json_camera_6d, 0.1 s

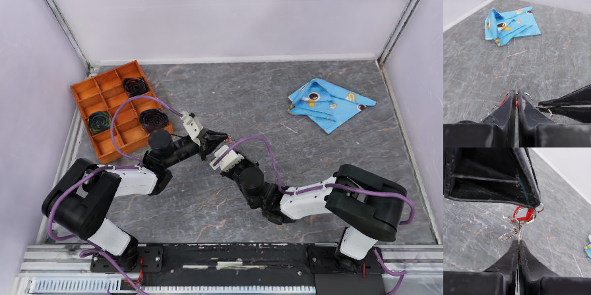R 34 12 942, -41 -71 57, 75 -62 -22, 2. L 4 -34 923, 88 -44 20, 48 77 -42, 1. Camera 955, -4 -49 -87
{"right": {"position": [0.034, 0.012, 0.942], "rotation": [-0.516, -0.337, -0.787, 0.750, -0.623, -0.224], "gripper": 0.002}, "left": {"position": [0.004, -0.034, 0.923], "rotation": [-0.030, -0.467, -0.884, 0.482, 0.768, -0.422], "gripper": 0.001}}

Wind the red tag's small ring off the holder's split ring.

{"right": {"position": [0.033, 0.016, 0.944], "rotation": [-0.526, -0.337, -0.781, 0.740, -0.633, -0.225], "gripper": 0.000}, "left": {"position": [0.001, -0.027, 0.934], "rotation": [-0.027, -0.504, -0.863, 0.495, 0.743, -0.450], "gripper": 0.000}}
